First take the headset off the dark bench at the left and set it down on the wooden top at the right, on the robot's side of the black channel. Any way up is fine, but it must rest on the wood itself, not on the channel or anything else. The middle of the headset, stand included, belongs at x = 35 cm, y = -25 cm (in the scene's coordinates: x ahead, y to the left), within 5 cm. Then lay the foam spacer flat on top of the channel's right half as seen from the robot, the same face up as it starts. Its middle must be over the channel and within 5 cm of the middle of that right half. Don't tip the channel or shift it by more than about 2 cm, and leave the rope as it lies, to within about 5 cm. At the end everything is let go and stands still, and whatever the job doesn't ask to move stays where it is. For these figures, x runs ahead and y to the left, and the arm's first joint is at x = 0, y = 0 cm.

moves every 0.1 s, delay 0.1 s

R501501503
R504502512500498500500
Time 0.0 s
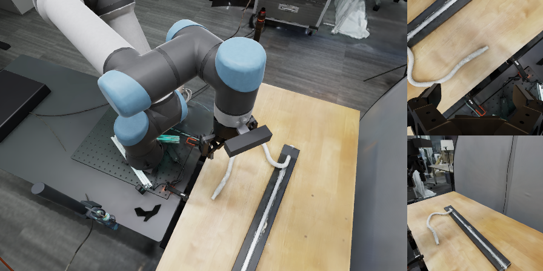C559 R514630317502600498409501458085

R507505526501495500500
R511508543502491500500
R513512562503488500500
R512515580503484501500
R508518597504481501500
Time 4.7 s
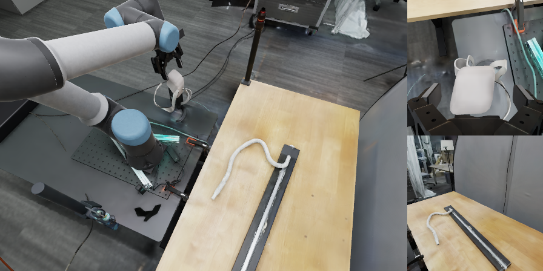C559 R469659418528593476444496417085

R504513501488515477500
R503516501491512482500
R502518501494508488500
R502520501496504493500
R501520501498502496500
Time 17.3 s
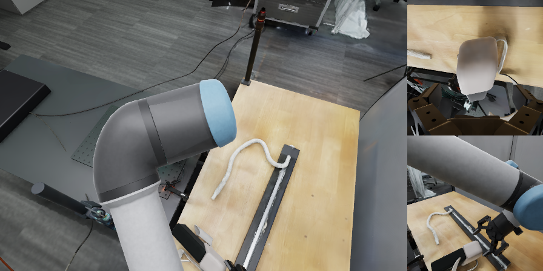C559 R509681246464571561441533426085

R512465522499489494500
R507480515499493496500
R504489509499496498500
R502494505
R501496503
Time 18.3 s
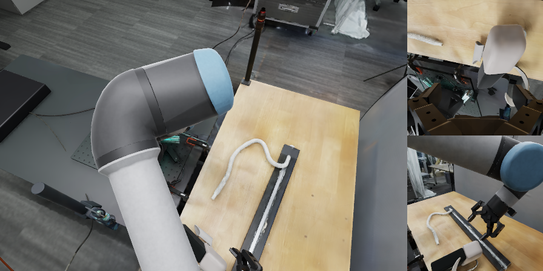C559 R513670252462574555452535420085

hold
R503501502
R511502512499497499500
R522504527498492497500
R536506547496486495500
R548509570495480493500
R557511593494474490500
R560514616493469488500
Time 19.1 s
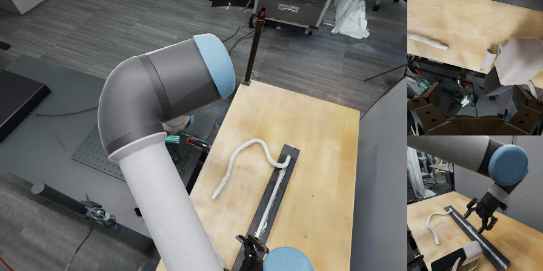C559 R520672262459577549461534414085

R546511596495474490500
R542514612494471488500
R535516628494467487500
R525514605496473489500
R518517625496468487500
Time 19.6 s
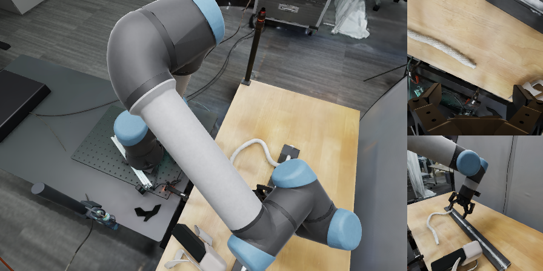C559 R535676294456584531493531405085

R505520640496464485500
R501516614497470487500
R488520630498465485500
R472523638499462484500
R473519611499469487500
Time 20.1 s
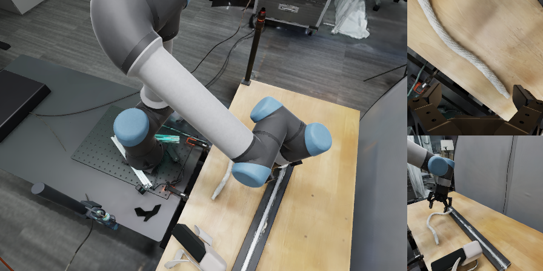C559 R537681331461591513529525408085

R457522620500465485500
R441525621501461484500
R449520595501469487500
R435523598503465486500
R423525593504463485500
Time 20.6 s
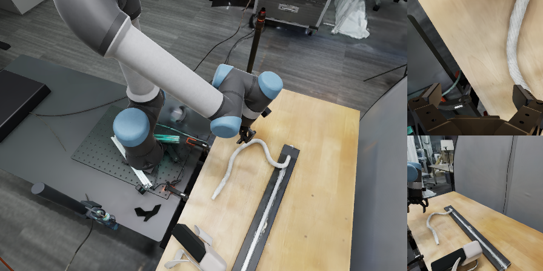C559 R525687367473596500564518425085

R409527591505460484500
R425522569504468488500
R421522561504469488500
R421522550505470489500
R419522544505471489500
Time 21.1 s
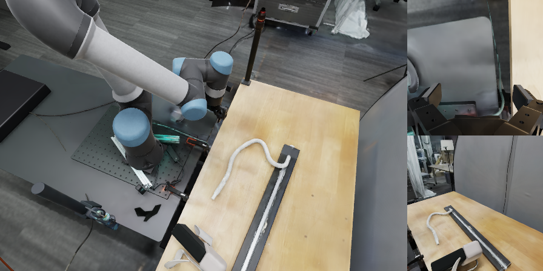C559 R502694391488599497588509453085

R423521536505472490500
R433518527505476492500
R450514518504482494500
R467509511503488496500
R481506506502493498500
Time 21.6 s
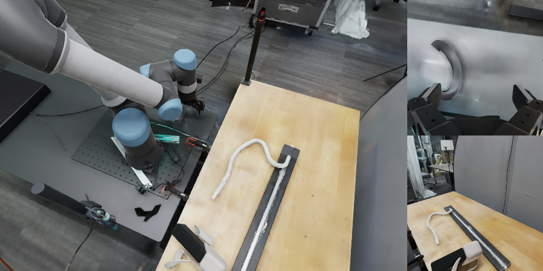C559 R481700401498600500598502478085

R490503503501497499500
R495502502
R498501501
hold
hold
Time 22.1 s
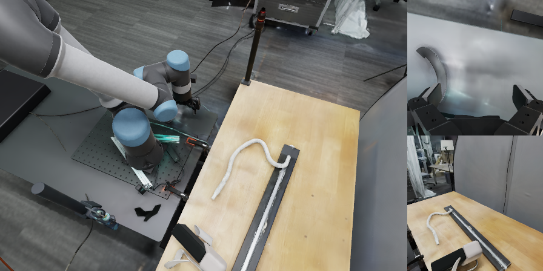C559 R478701402500600501598500482085

hold
hold
R494501502499499501466
R488501504498499501466
R483501505497499501466
R485501505497499500490
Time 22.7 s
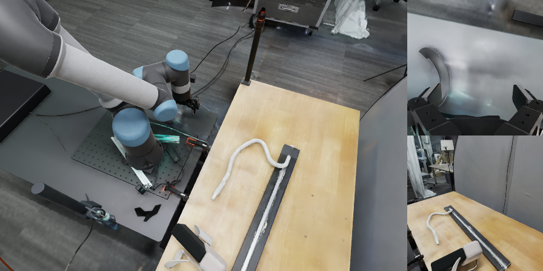C559 R477701402499600501598501483078

R484502505497499500479
R483502505497499500493
R481503506496498500500
R484503505497499500500
R485506504497499500500
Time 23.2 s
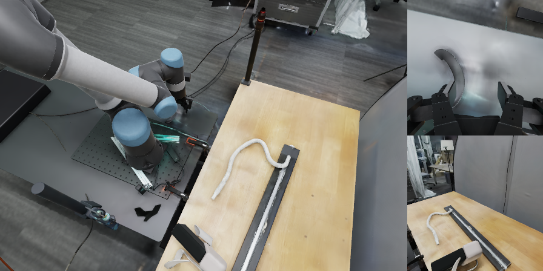C559 R471702404499600498599501484051

R486510504497499500500
R486512504497499500500
R489515502
R492516501
R495514500
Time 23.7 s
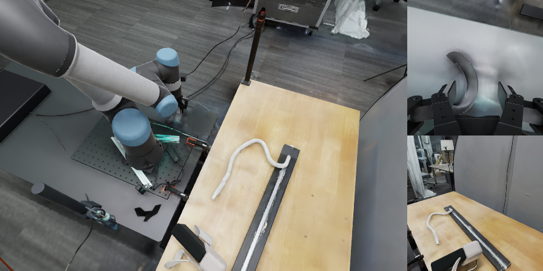C559 R467705405499600495599501485051

R498513499
R499509499499500500494
R500506499500500500494
R500503499500500500488
R500501499500500500488
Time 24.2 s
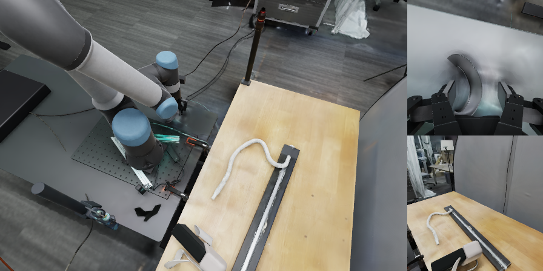C559 R466708405499600494599501485048

R500501499500500500487
R501500499500500500488
R501500499500500500486
R501500499500500500487
R501500500500500500477
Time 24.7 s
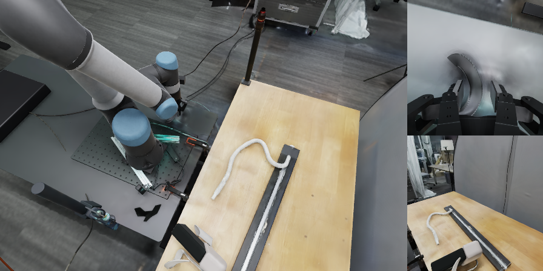C559 R466709405499600495599501485033

R500500500500500500478
R500500500500500500473
R500500500500500500474
R500500500500500500485
R500500501500500500486
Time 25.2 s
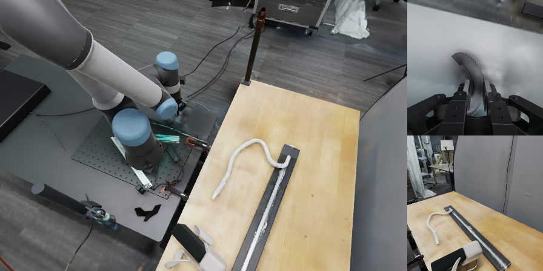C559 R466709405499600495599501485014

R500500501500500500486
hold
R500489500
R500478500
R511458493
R521442487
R521449487
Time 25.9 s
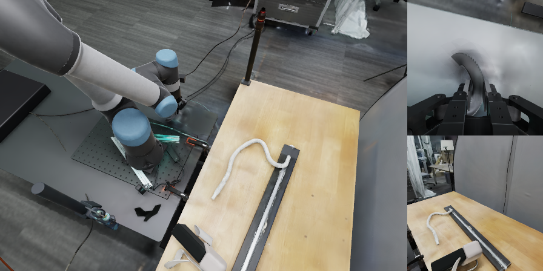C559 R466704405498600494599501485014

R516461489
R510476493
R505487496
R503493498
R502496499
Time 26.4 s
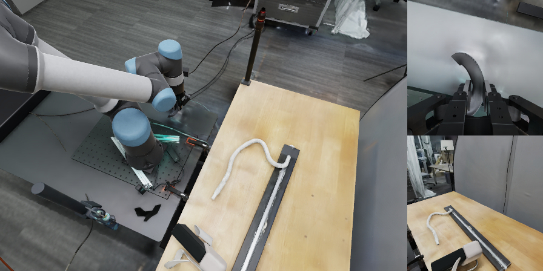C559 R470694402498600495599501485014

R502498500
hold
hold
hold
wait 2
R502500500
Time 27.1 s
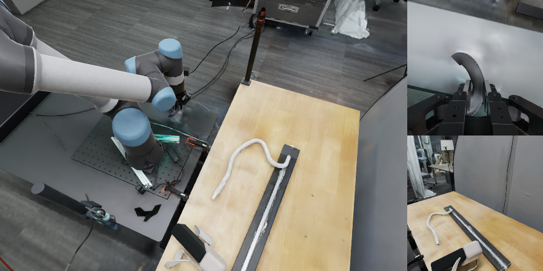C559 R471693402499600495599500485014

R511499499
R524496497500502500490
R542493494
R561490488500504500490
R579488480500506500490
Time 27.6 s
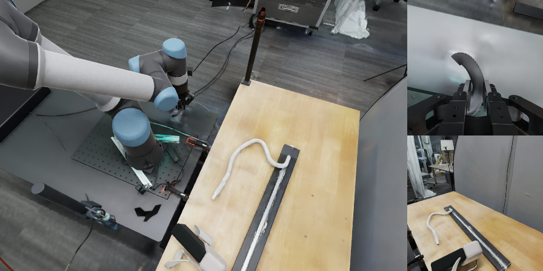C559 R476692401499600495599500484014

R596487468500507500490
R610487453500508500490
R619489434501509500490
R594492443501507500490
R596494426501507500490
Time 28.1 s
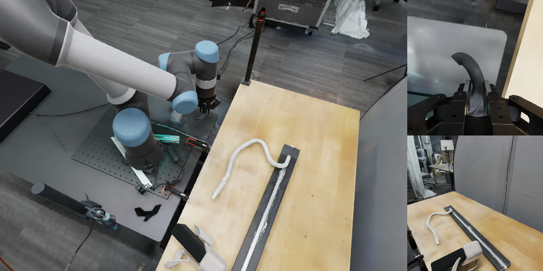C559 R505688392498600495597501477014

R597497407500508500490
R576499422500506500490
R579502400500507500490
R577505378500508500490
R559505398500506500490
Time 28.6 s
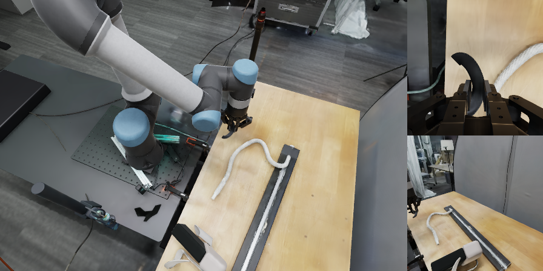C559 R532687368498600495595500470014

R557508375500507500490
R538507405500505500490
R535511381500506500490
R528515360500507500490
R519513383500506500490
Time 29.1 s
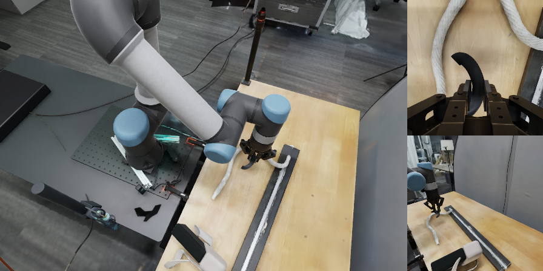C559 R548690334498600496593500464014

R510517365500507500490
R503513400500505500490
R495517385500505500490
R485520375500506501490
R486516398500505501490
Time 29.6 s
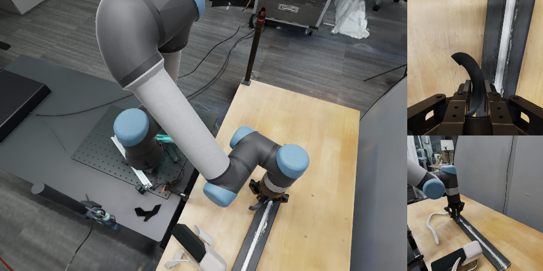C559 R552694298498600495591500458014

R477519392500505501490
R471519395500505500490
R466520398500505500490
R466518410500504500490
R472514431500503500490
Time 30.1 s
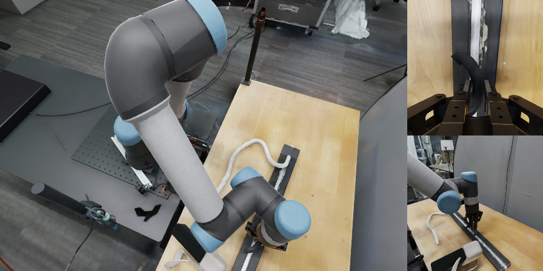C559 R545700266497600495588501453014

R480510455
R488506474
R493503487
R497502494
R498501497
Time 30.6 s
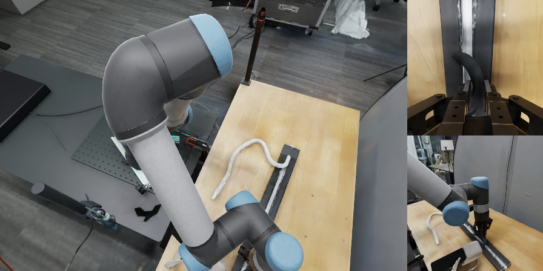C559 R540702252497600495587501451014

hold
hold
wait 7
R501504501
R501509501
R501511501
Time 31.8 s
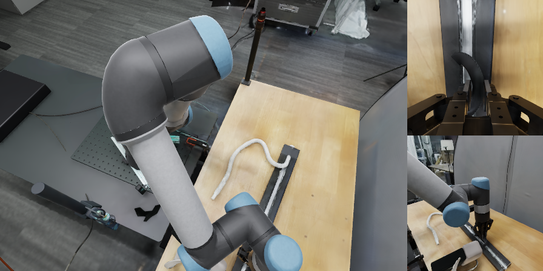C559 R539703251497600495587501451014

R500513501
R500511501
R500510501
R500507501500501500528
R500504501500501500528
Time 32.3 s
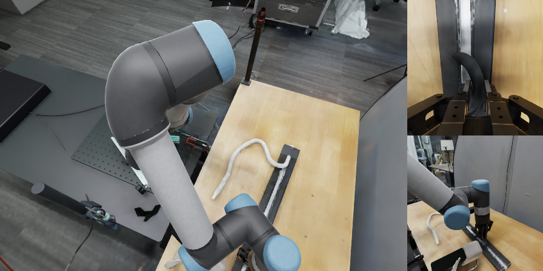C559 R540706251497600495587501451014

R500502501500500500528
R499500501500500500528
R499480501500500500528
R499460501500500500515
R500437501500500500540
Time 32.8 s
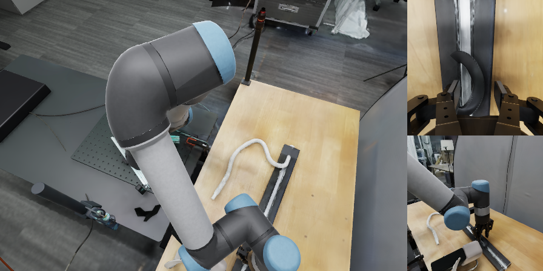C559 R540705251497600495587501451042

R500419500500500500540
R500432500500500500535
R500450500499500500534
R500470500499500500521
R500483500499500500507
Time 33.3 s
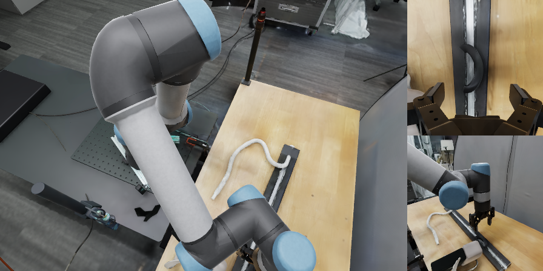C559 R539687252496600496587501451081

R501491499
R501494499
R501496499
R500498499
hold
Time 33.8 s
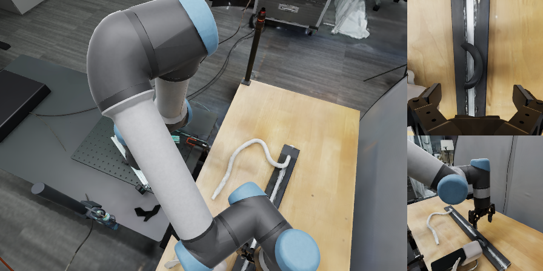C559 R539684252496600495587501451085

hold
hold
hold
hold
hold
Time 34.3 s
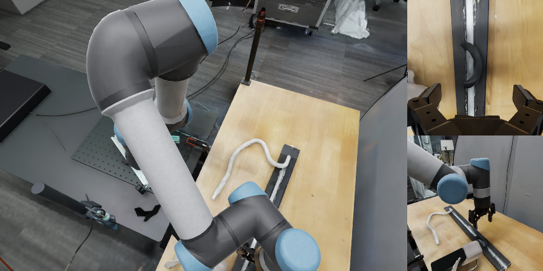C559 R540684251496600495587501451085

hold
hold
hold
hold
hold
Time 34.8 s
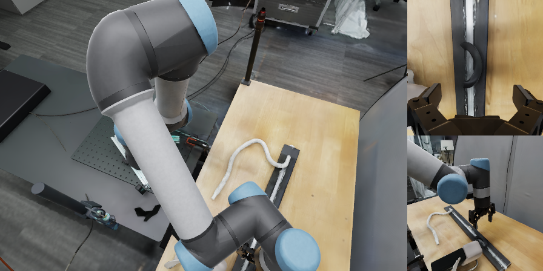C559 R540684251496600495587501451085

hold
hold
hold
hold
hold
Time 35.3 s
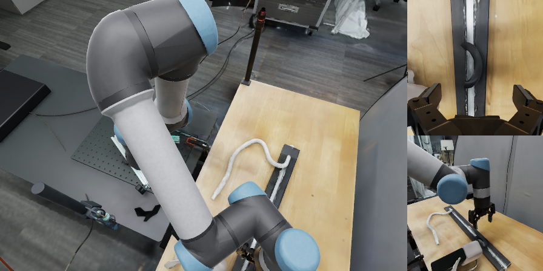C559 R539684251496600495587501451085

done
